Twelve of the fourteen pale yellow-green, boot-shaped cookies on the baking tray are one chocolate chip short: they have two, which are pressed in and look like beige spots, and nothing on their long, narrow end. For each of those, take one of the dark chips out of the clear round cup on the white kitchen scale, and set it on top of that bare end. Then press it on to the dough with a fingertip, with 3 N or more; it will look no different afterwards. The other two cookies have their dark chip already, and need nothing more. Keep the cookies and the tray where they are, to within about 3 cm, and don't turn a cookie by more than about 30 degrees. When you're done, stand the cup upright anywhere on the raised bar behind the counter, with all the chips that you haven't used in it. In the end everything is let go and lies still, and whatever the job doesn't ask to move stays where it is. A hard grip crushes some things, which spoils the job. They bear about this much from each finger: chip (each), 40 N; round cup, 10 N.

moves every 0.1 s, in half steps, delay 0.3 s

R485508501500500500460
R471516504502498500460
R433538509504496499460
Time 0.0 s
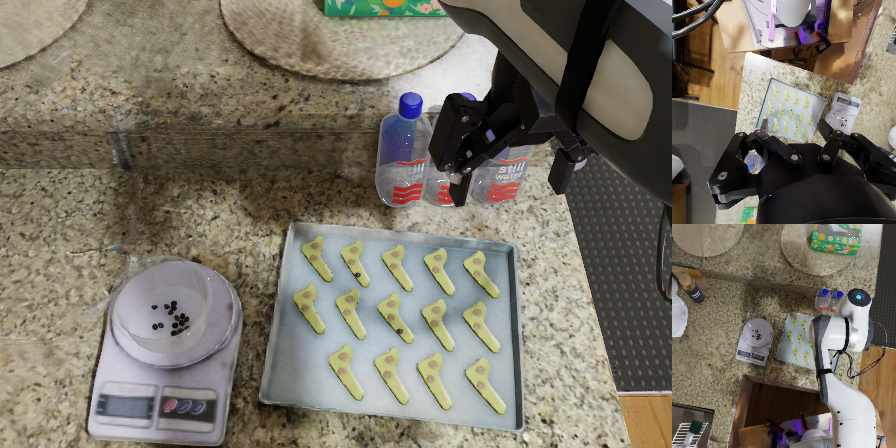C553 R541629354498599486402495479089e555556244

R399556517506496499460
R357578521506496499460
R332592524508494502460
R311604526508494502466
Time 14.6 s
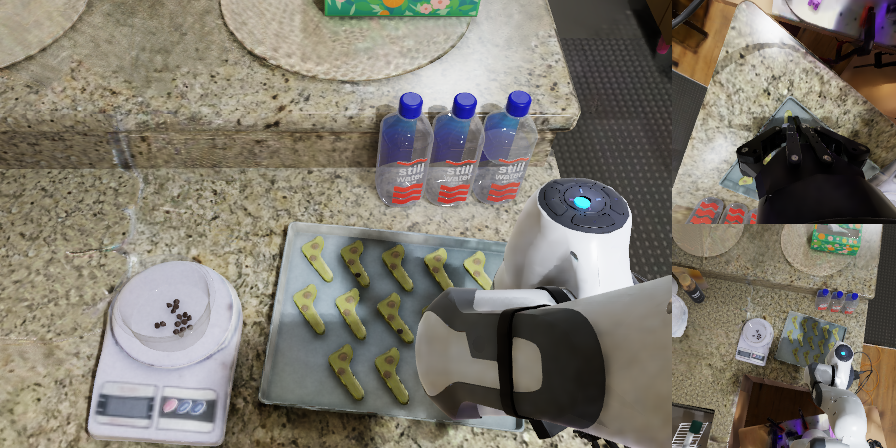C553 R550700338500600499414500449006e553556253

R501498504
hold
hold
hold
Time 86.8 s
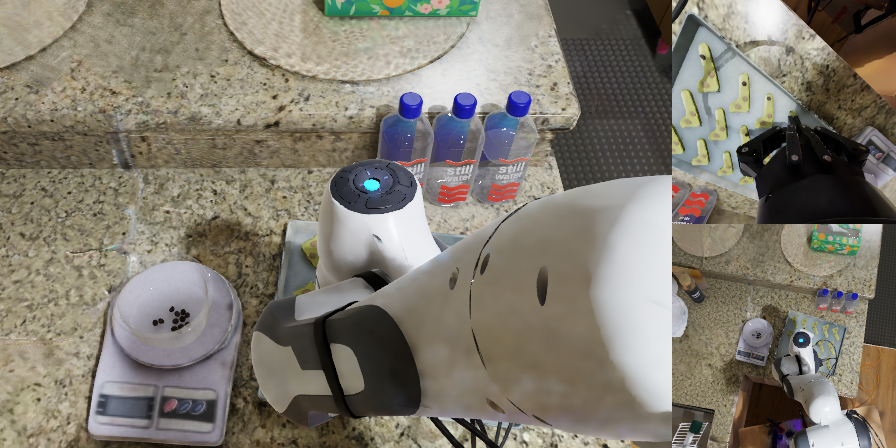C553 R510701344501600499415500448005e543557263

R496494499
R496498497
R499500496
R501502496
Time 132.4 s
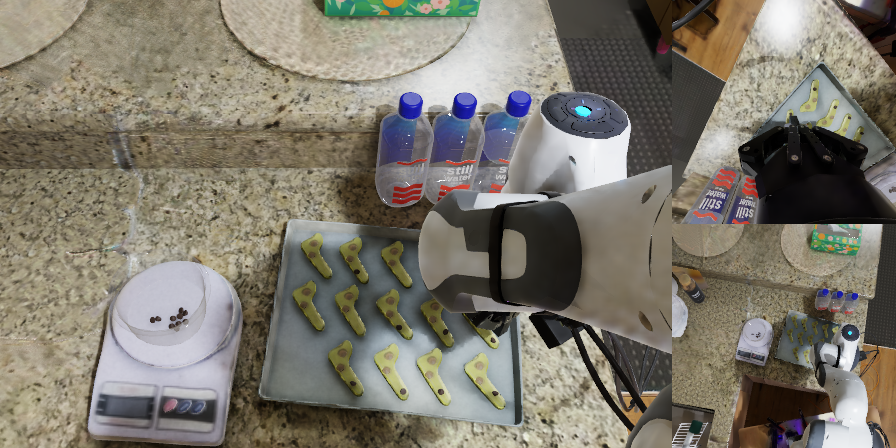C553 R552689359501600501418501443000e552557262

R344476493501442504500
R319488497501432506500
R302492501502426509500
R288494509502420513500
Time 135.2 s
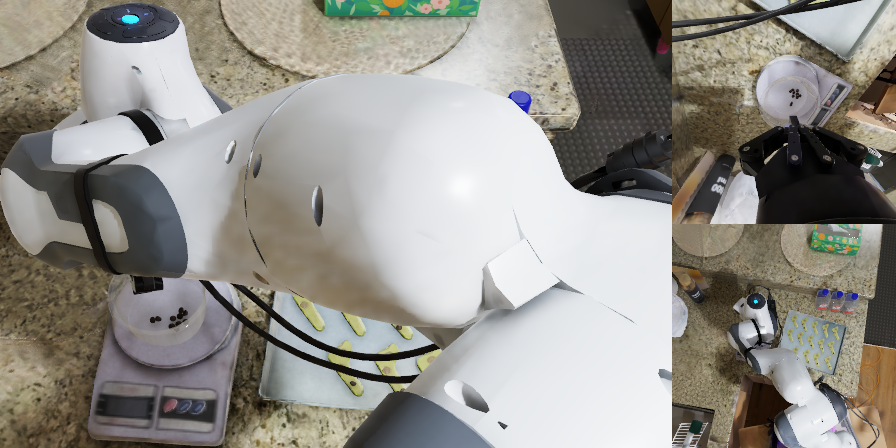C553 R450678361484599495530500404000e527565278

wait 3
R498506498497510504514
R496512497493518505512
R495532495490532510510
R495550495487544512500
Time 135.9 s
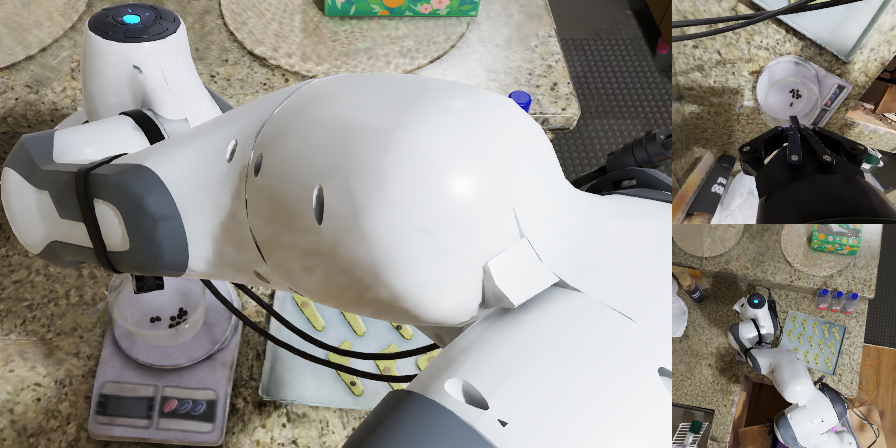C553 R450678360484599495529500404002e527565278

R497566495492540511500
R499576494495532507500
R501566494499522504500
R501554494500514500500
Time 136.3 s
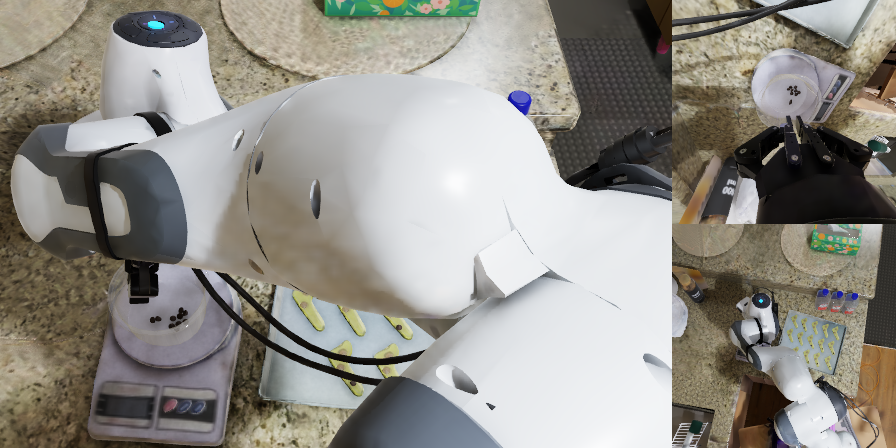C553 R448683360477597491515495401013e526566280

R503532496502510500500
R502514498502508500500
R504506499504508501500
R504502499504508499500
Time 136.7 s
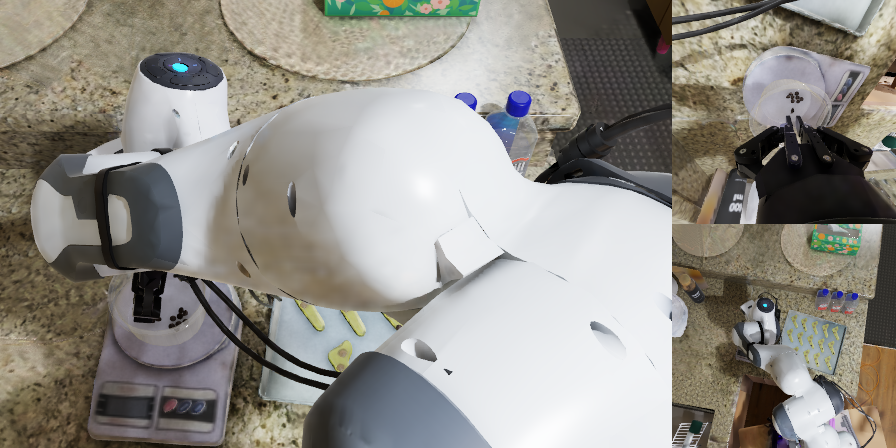C553 R448692360475596491509493401013e524568283

R505502497504506499500
R505502495502506498500
R507502495
R507500495
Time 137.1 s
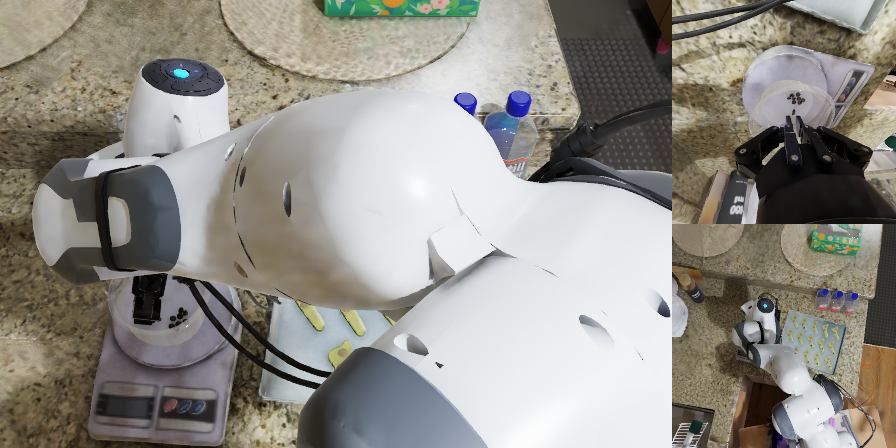C553 R448692360474596491508493401013e524569283

R507498495
R505496497
R505494497
R502494498
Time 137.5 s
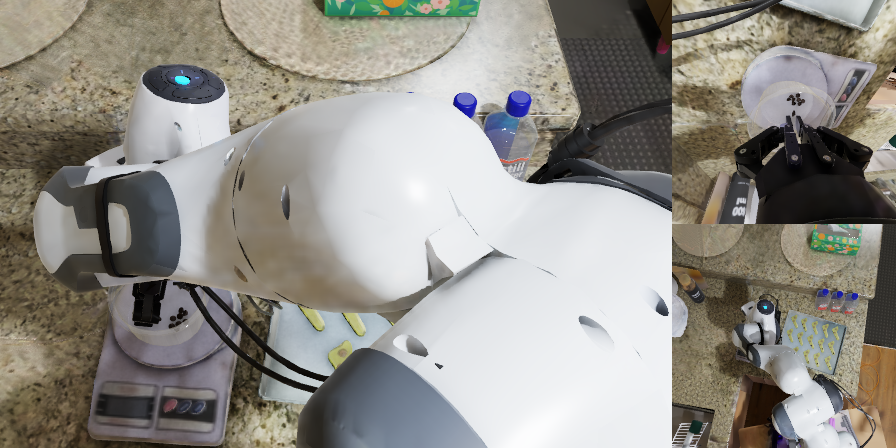C553 R448693360474596492505494400013e524569283

hold
hold
hold
hold
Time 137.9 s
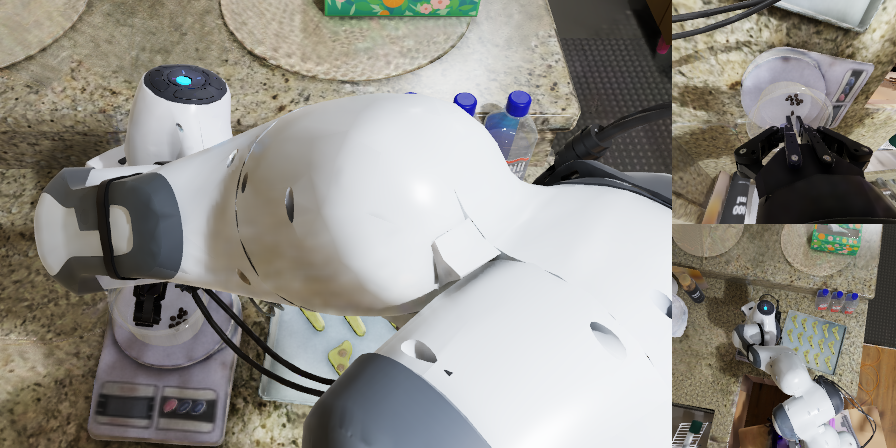C553 R448692359474596493505494400013e524568283

hold
R498508500
R498512502
R498512502
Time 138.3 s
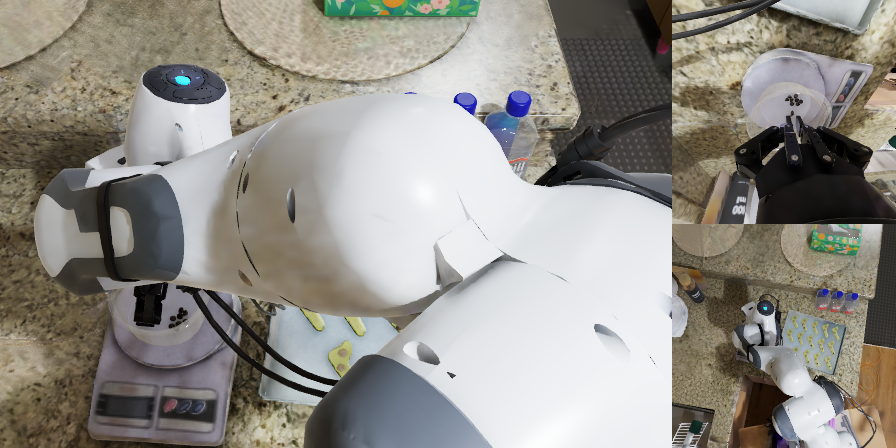C553 R449692359475596493505494400013e525568282

R497510504
R495508505
R495508505
R495508505
R495506505
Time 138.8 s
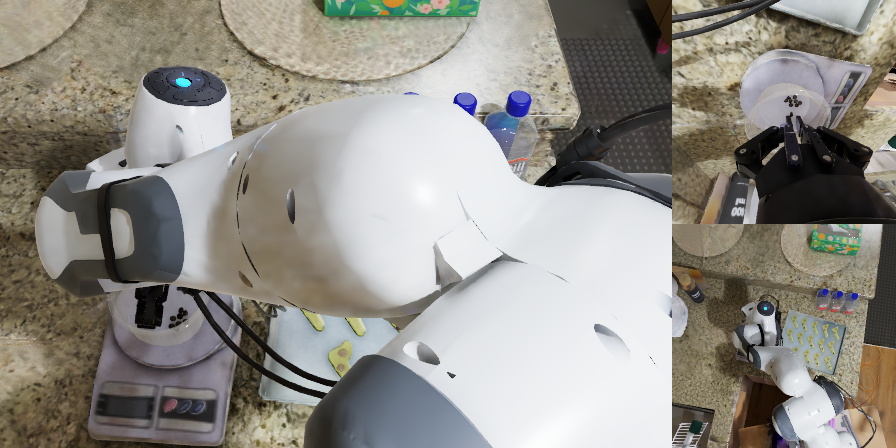C553 R449693359475597493505494400013e525568282

R495504505
R495502505
R495498505
R495498505
R495498503
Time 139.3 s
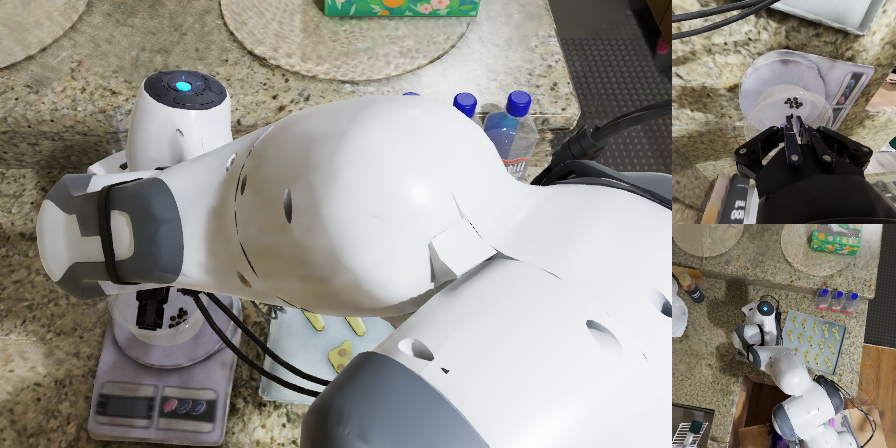C553 R449694359475597493505494400013e524569283

hold
hold
hold
R498504500
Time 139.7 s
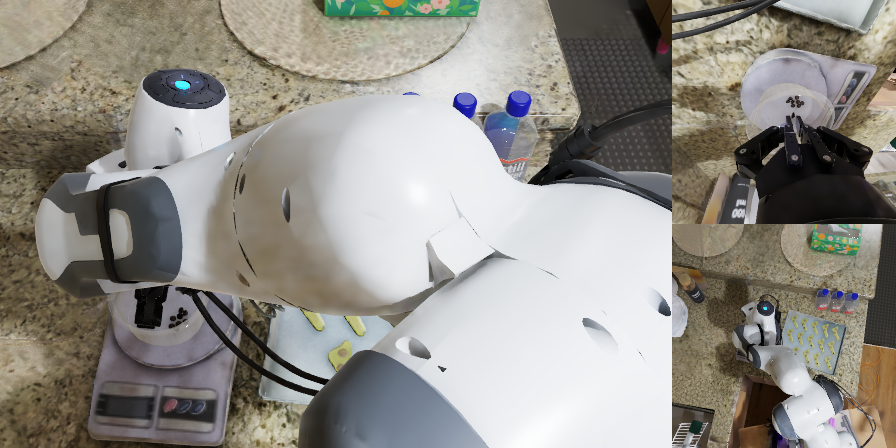C553 R448694360475597493505494400013e524569283

R498508502
R498508502
R498506502
hold
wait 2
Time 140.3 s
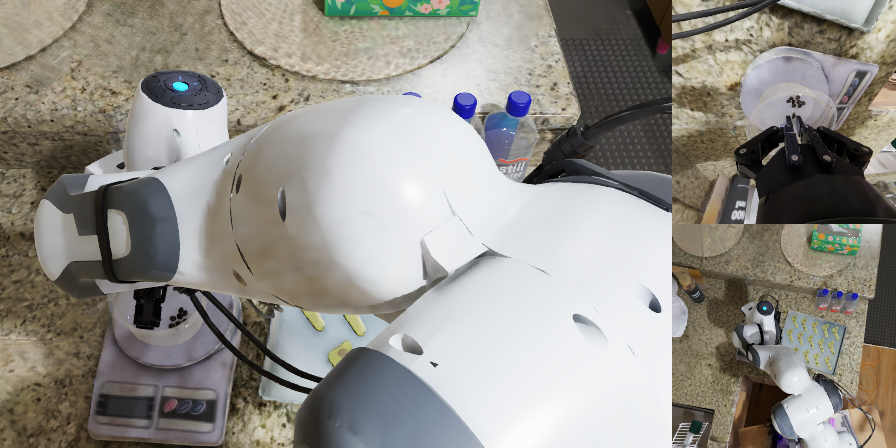C553 R448694360475597493505494400013e524569284

R500502500500500500488
R500502500500500500488
R500504498500500500490
hold
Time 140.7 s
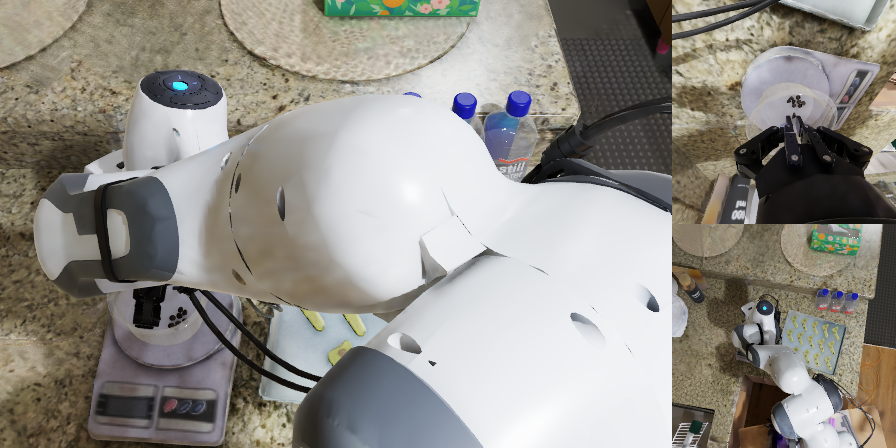C553 R448694360475597493505494400010e523569284

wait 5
R504484499
R506468501
R512434502
R517400505
R532384504500506498496
R546382505501512496496
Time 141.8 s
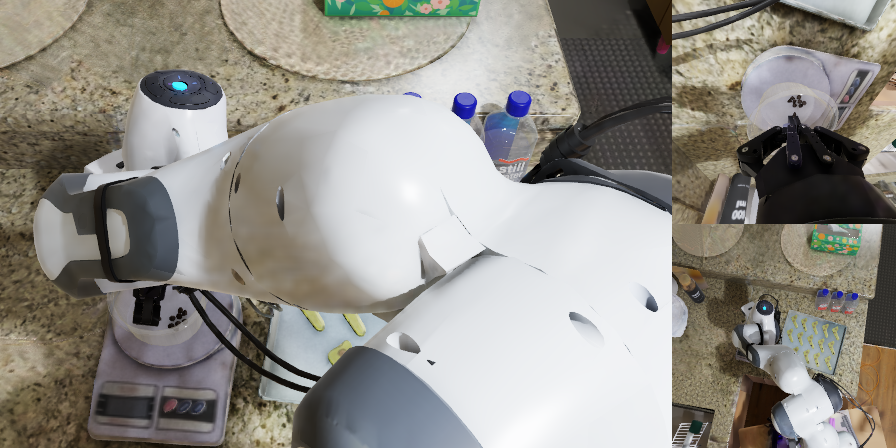C553 R448694360475596493505494400005e524569283

R587412503500534490496
R622444500499556485496
R668470495496582479496
R699480493497598475496
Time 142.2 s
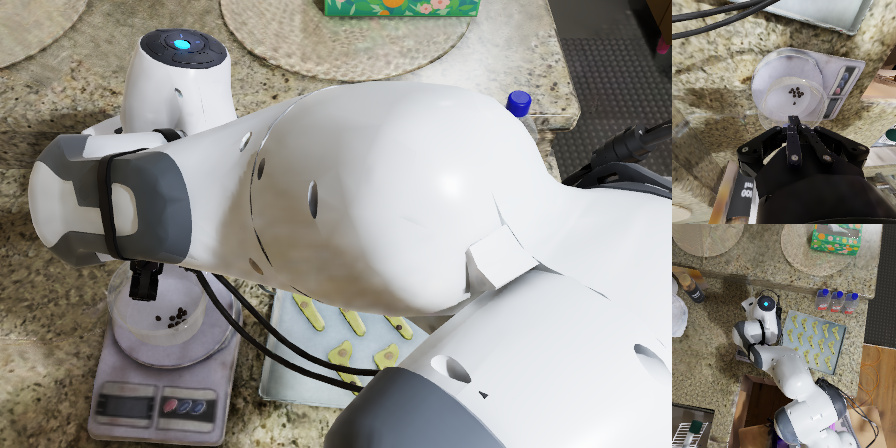C553 R450681363474596496500496400004e528565279

R716492492495610473496
R722500491493616474496
R708524490492610478496
R692546489491602482496
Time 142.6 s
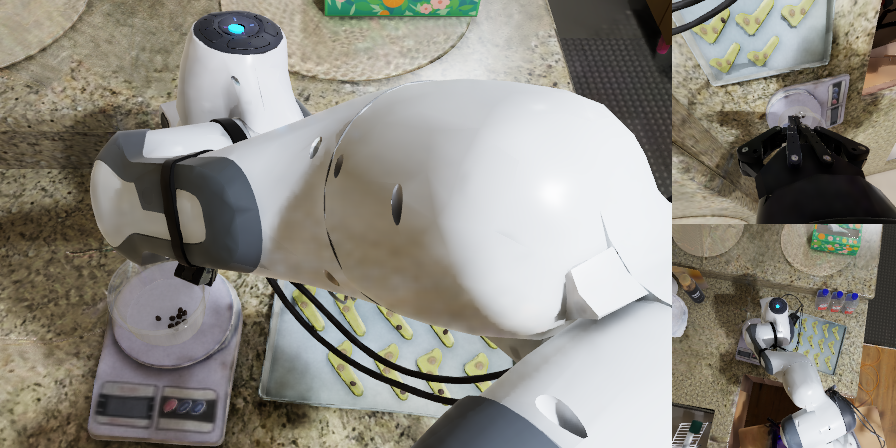C553 R475680366486599502457496410004e534561273

R643562488493578486496
R602570488494558489496
R557564491497534493496
R529554496499520496496
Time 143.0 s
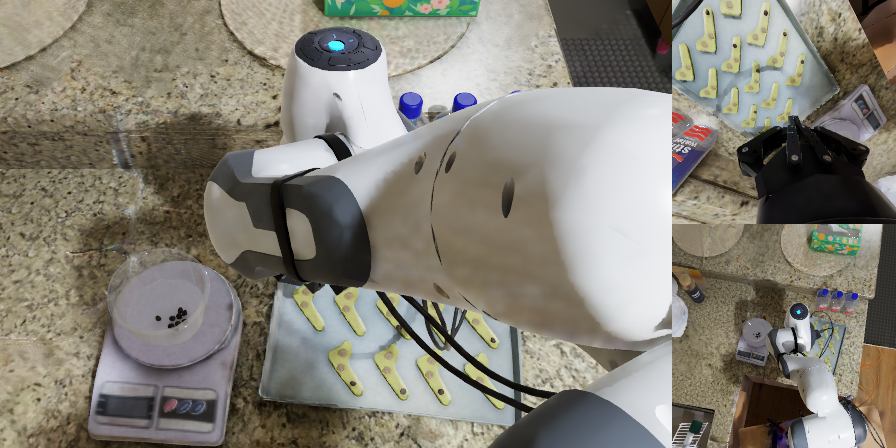C553 R504687367497600501417498444004e540560271

R517534497501510496496
R513516498500508498496
R509506498502506498496
R509502498
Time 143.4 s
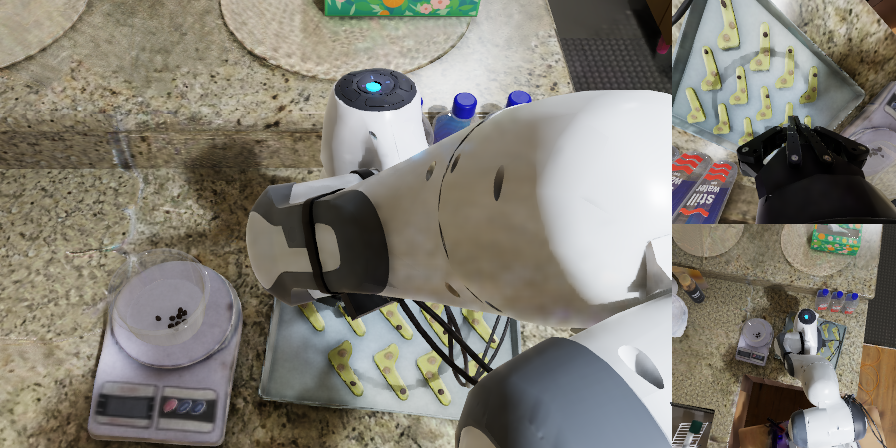C553 R509698366500600499411499454004e539561275

R509500498
R507500495
R507496495
R507494495
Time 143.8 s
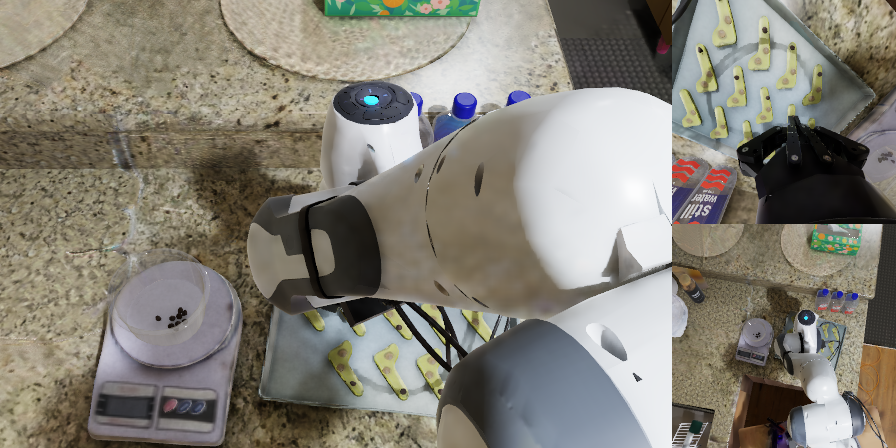C553 R510700366500600500411500455004e538562277

R507492495
R507490495
R507490495
R507490493
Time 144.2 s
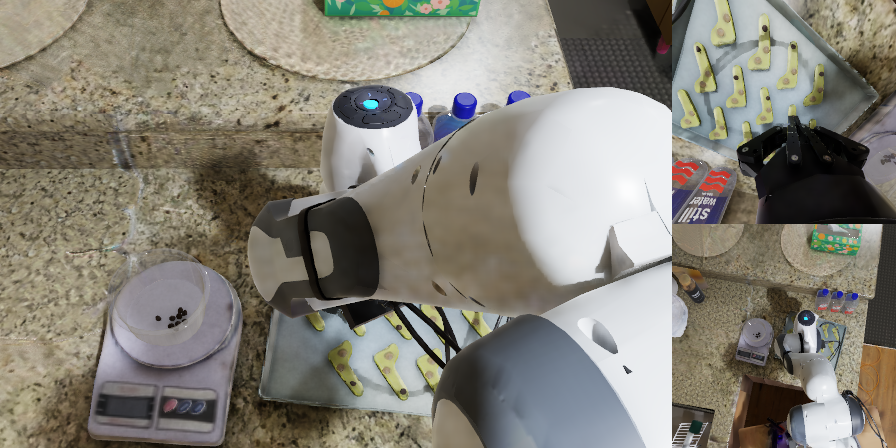C553 R510701366500600500411500455004e538562278

R507490493
R507490495
R505492495
R503494496
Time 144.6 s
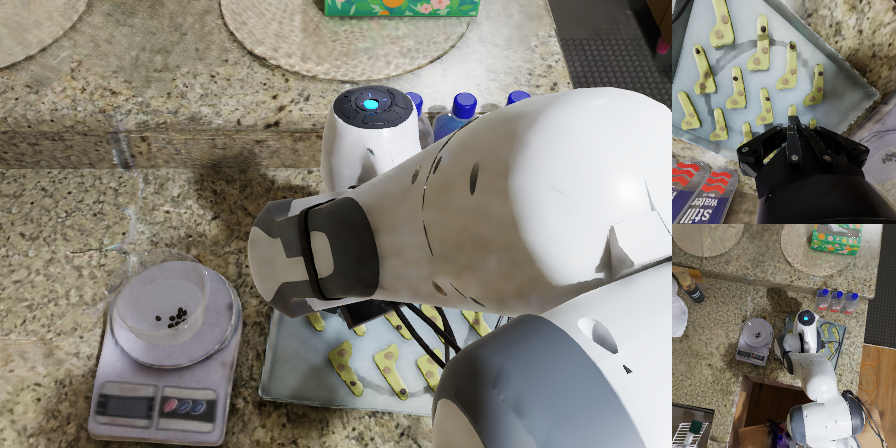C553 R510701366500600500410500456004e538562277

R501498496
hold
hold
hold
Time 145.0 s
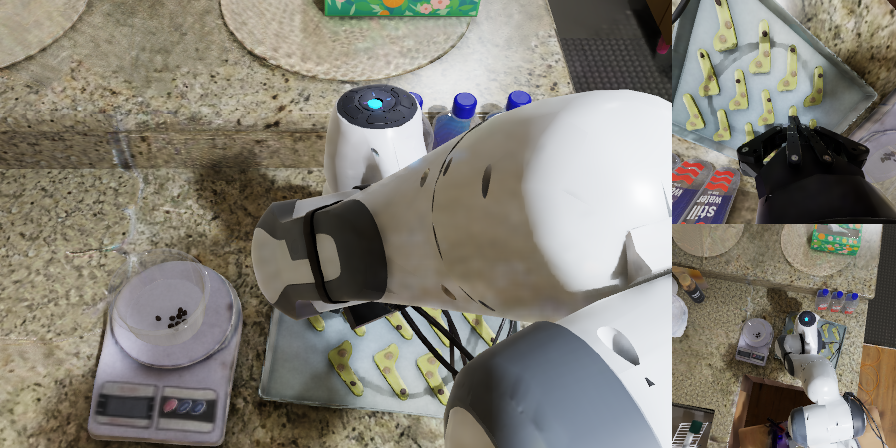C553 R511699365500600501410500457004e539562276

hold
R498508502
R496514499
R496514499
R496512501
R497510504
R497510505
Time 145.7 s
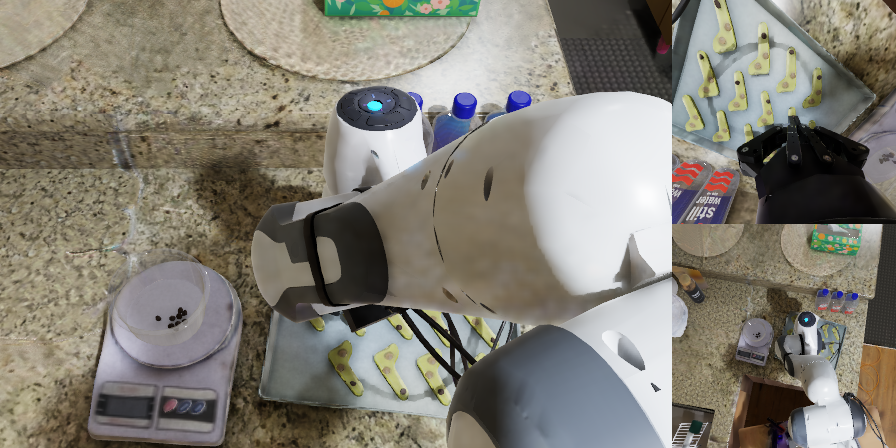C553 R510700365500600500410500456004e539562276

R499510506
R497510505
R497508505
R497506505
R497504505
R497500505
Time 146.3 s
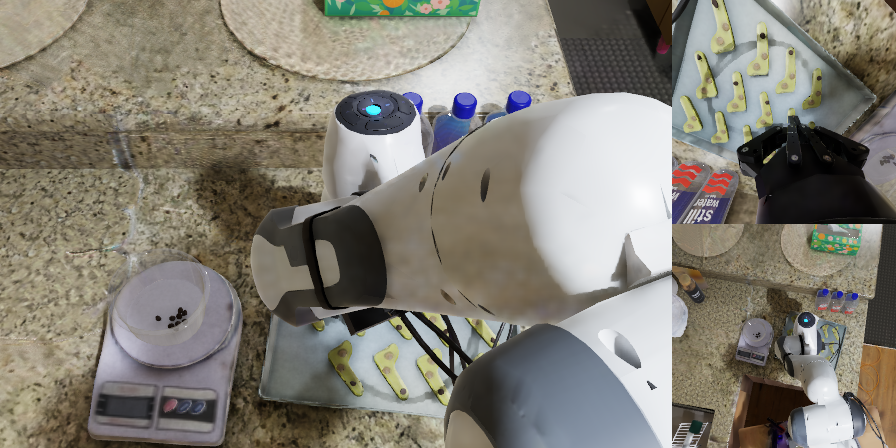C553 R510701365500600500410501456004e538562276

R497498504
R497498504
R497498504
R497498504
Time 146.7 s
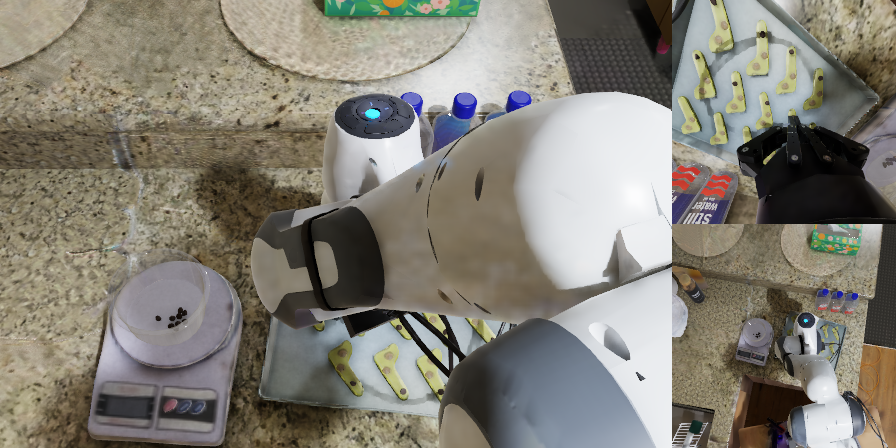C553 R510701365501600501410501456004e538562277

hold
hold
hold
R498500498498500500517
R498498498498500502517
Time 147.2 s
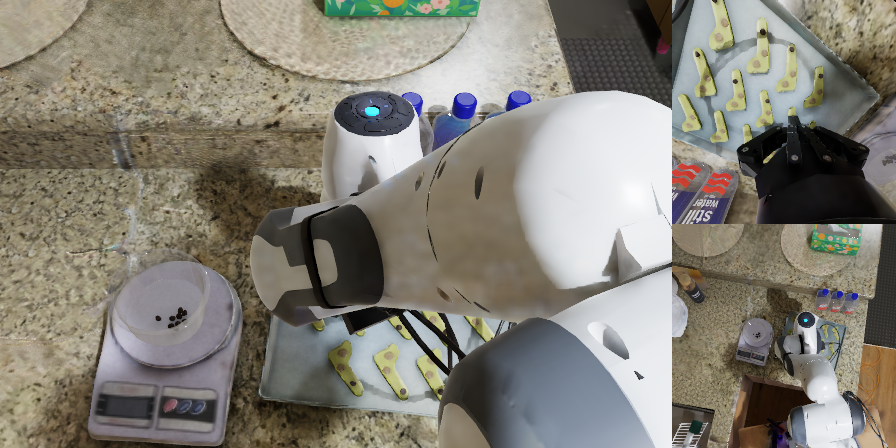C553 R510701365500600501410501456004e538562277

R498496498498500502516
R499494496498500502507
R501492496
R501488496
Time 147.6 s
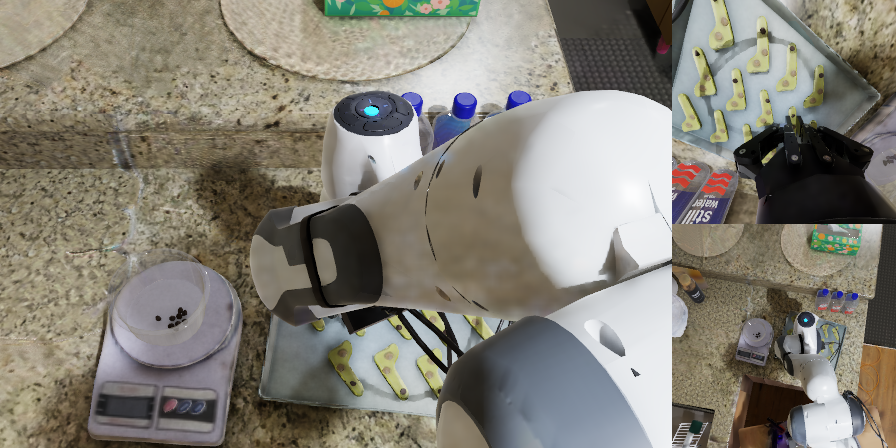C553 R510701366500600501410501457021e538562277

R501490496
R501490496
R501492494
R501492494
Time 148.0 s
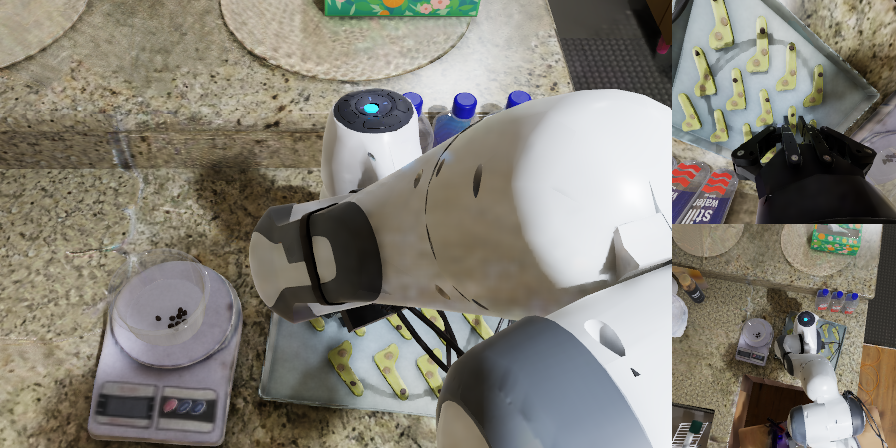C553 R510701366500600501410501457021e538562277

R501492494
R501492494
R501492494
R501494494
R503494496
R503496496
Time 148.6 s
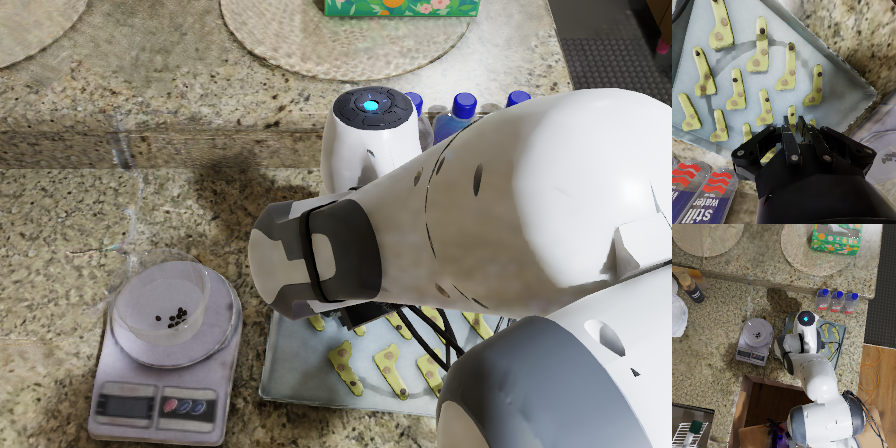C553 R510700366500600500410500457021e538562277

R503498496
R503500496
R503502496
R503502496
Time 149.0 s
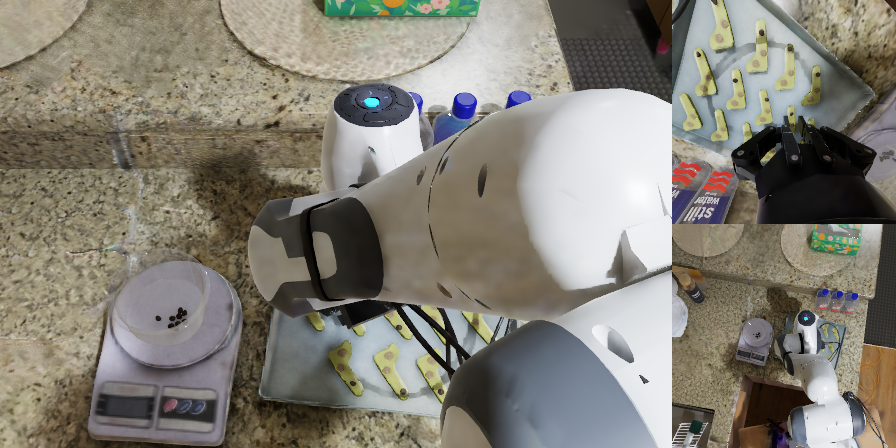C553 R510699366500600500410500457021e538562277

R503502496
R503502496
hold
hold
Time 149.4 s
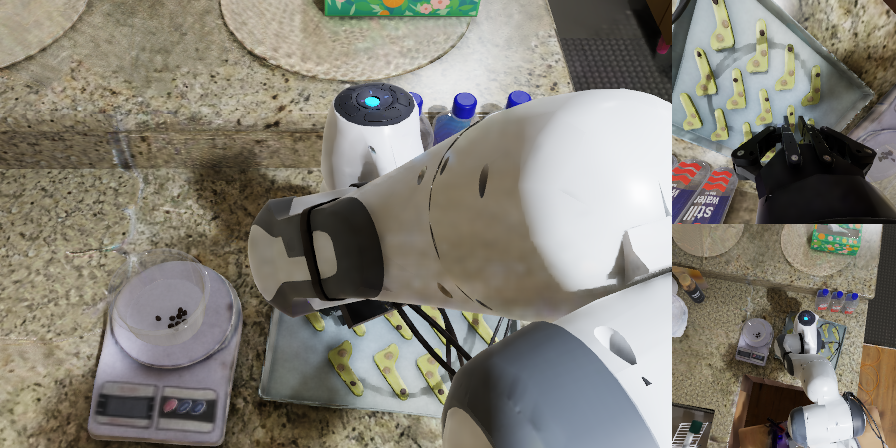C553 R510700365500600500410500456021e538562276

hold
hold
hold
hold
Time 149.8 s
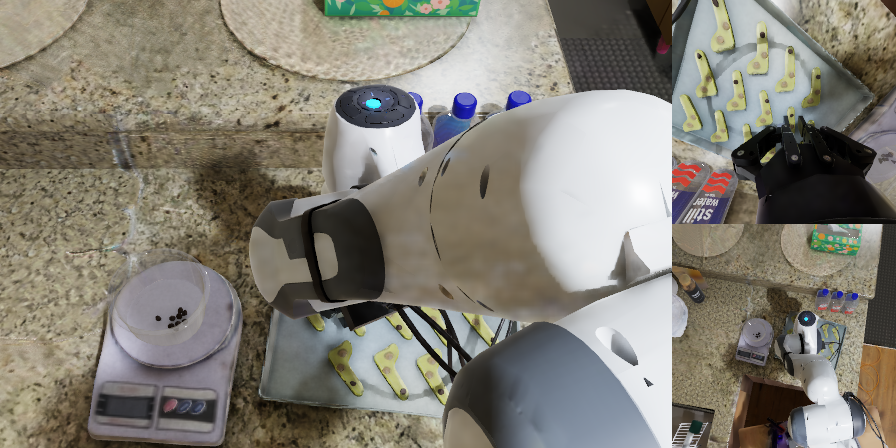C553 R510700365500600499410500456021e538562276

hold
R502502498500500500479
R505502497500500500479
R508500491500500500482
R510500490502500500492
R508502491
R505506497
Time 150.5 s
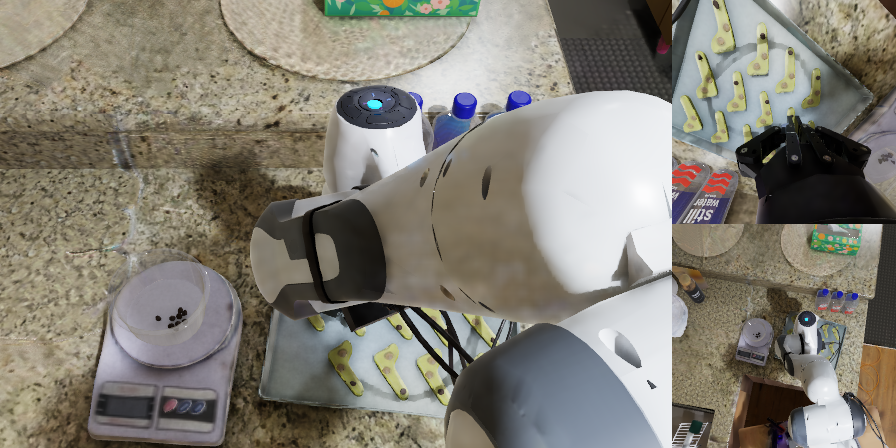C553 R510700364500600499410500456000e539562276

R502508502
R501512506
R499514506
R499518504
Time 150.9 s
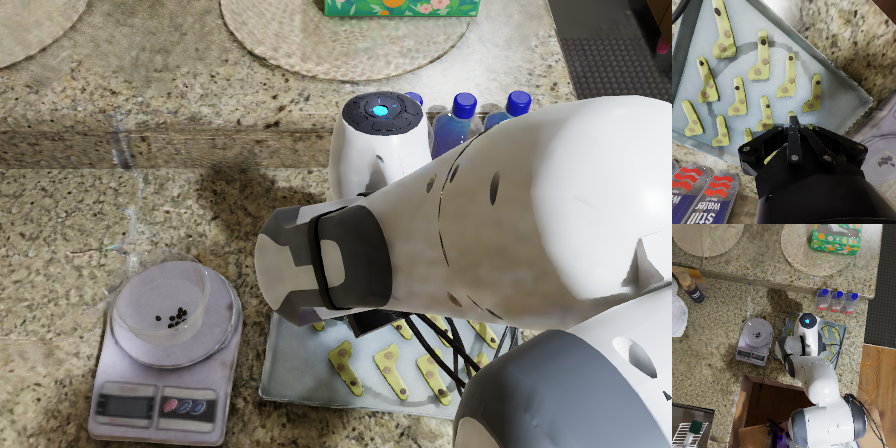C553 R511700363500600499410500456000e539561275

R500524502
R500528502
R500528502
R500528502
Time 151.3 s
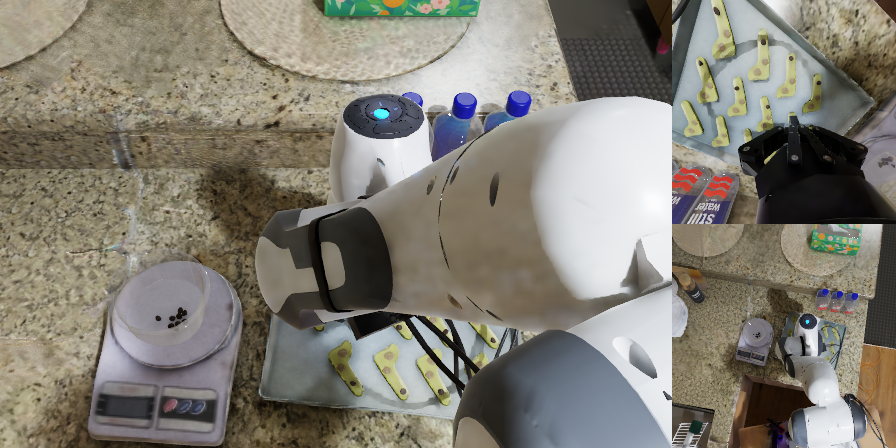C553 R511700363499600500410500456000e539561275

R500528502
R500528502
R500528502
R500528502
R500528502
R500528500
R500528500
R500528500
R500528500
R500528500
R500528500
R500510500
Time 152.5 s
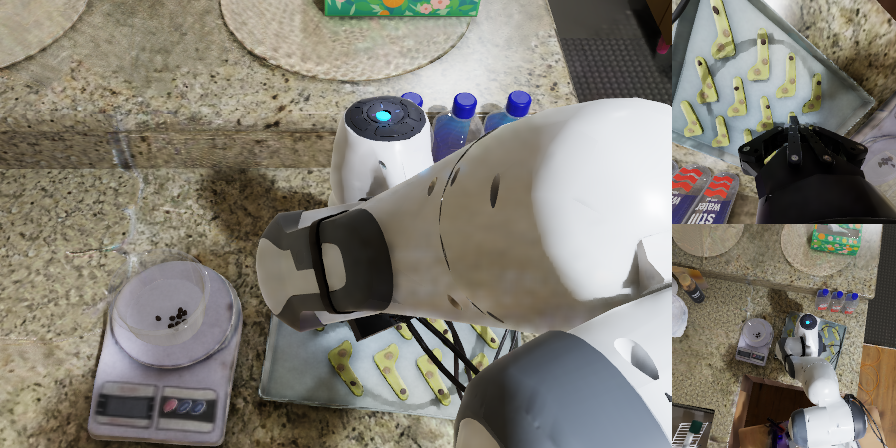C553 R511700363499600500410499456000e540561274

R500494500
R500456500
R500420500
R489390502498504498500
R481372504499508496500
R445392509499520494500
R410418511499530494500
R365458514499542494500
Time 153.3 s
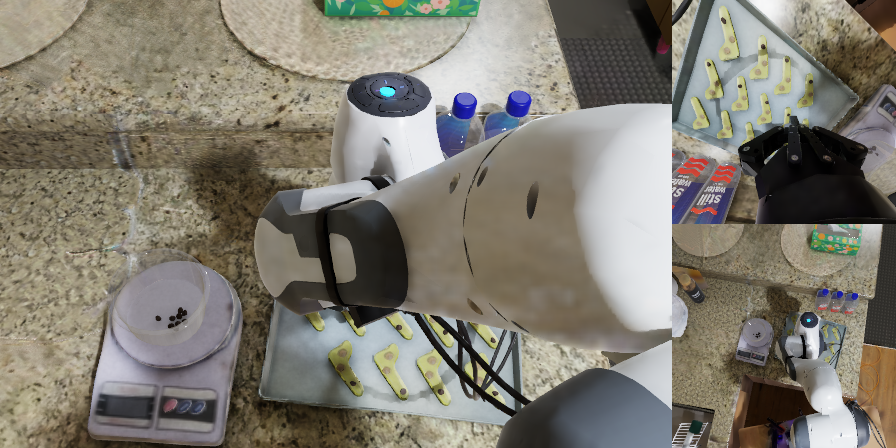C553 R509686363497600500409498458000e542559268

R337486519498550491500
R320504523496554491500
R315514530496558491500
R325518537496556491500
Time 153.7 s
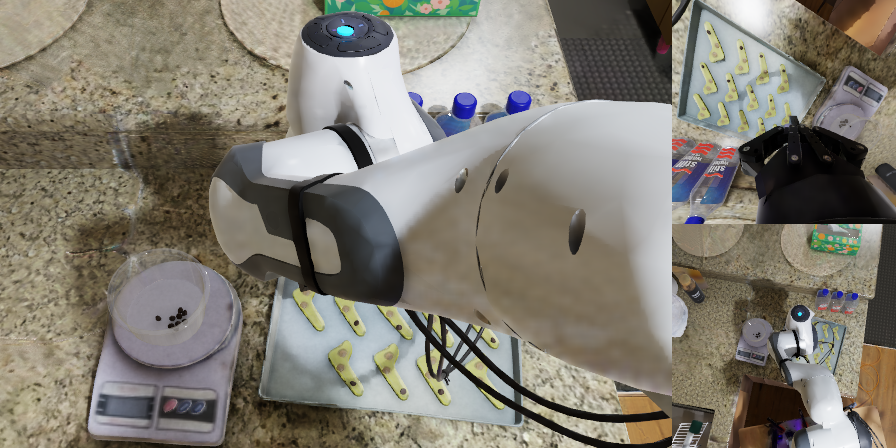C553 R490676362496600501403497476000e540559266

R337520539496554491500
R374518538498544491500
R404516534498534491500
R443514529498522491500
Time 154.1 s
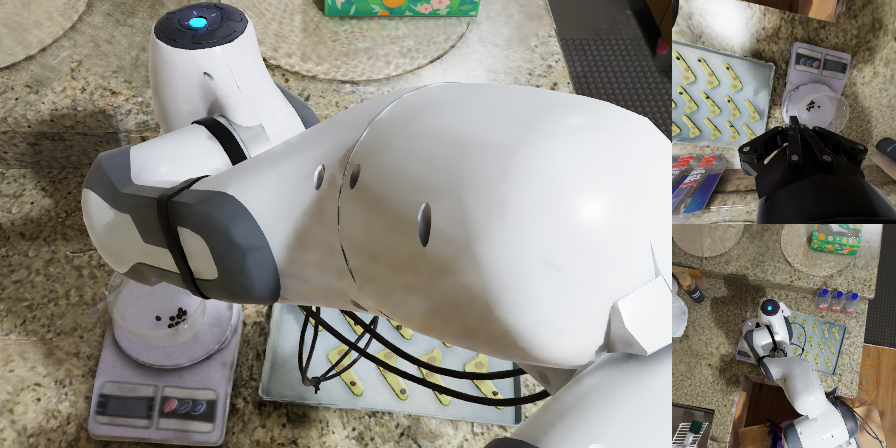C553 R467676363496600501400496499000e533561272

R471512525498514489500
R488510520500510492500
R493508515500508492500
R495508513500506492500
